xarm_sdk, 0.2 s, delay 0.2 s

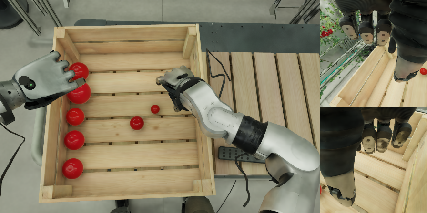R 339 -103 395, -19 -6 -98, -92 -34 20, 73, tips -14 -62 136, -16 -157 134, 3 -89 86, 15 -87 85, 32 -94 83. L 344 119 519, 24 -3 -97, 40 -91 13, 42, tips -2 74 135, -2 131 137, 9 87 86, 22 90 85, 38 96 78. Camera 138 -24 986, 29 -7 -95, -15 -99 3
right.set_servo_cartesian([339.2, -102.6, 395.0, 168.3, 0.5, -69.8])
right.set_gripper_position(666)
right.move_thumb(-13.6, -62.1, 136.5)
right.move_index(-16.0, -157.5, 133.9)
right.move_middle(2.9, -88.6, 86.2)
right.move_ring(15.4, -87.5, 85.2)
right.move_little(32.4, -93.9, 83.1)
left.set_servo_cartesian([344.3, 118.9, 519.3, 172.5, -11.9, 25.2])
left.set_gripper_position(381)
left.move_thumb(-2.0, 74.4, 135.0)
left.move_index(-2.1, 131.2, 137.1)
left.move_middle(8.6, 87.4, 86.1)
left.move_ring(22.2, 90.2, 84.7)
left.move_little(37.5, 96.0, 78.0)

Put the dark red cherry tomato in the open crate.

right.set_servo_cartesian([338.0, -135.0, 476.5, 169.1, 1.4, -68.9])
right.set_gripper_position(850)
right.move_thumb(-16.3, -54.5, 135.3)
right.move_index(-19.1, -167.7, 127.2)
right.move_middle(2.9, -88.6, 86.1)
left.set_servo_cartesian([344.2, 118.6, 519.5, 172.5, -11.9, 25.2])
left.set_gripper_position(407)
left.move_thumb(-2.0, 74.6, 134.9)
left.move_index(-2.0, 130.4, 137.1)
